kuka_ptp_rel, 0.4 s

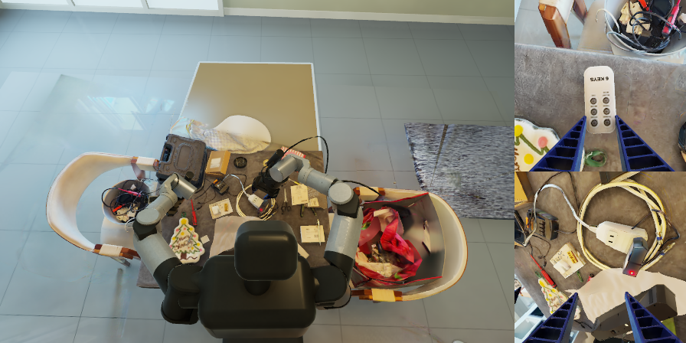R joints -95 -44 89 -74 -114 55 -24, 444 -15 179, 6 36 -93, -36 -86 -36, 57. L joints -66 55 -77 -61 64 78 -37, 420 449 63, -6 50 -86, 99 11 -1, 37. Camera -90 -9 1401, 47 0 -88, -2 -100 -1

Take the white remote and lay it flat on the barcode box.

R: PTP_REL {A1 -1.09, A2 6.41, A3 -1.93, A4 13.96, A5 -6.49, A6 10.02, A7 3.16}
R: GRIP(56.4)
L: PTP_REL {A1 -0.95, A2 1.65, A3 0.39, A4 -2.21, A5 0.51, A6 1.52, A7 -0.16}
L: GRIP(0.0)
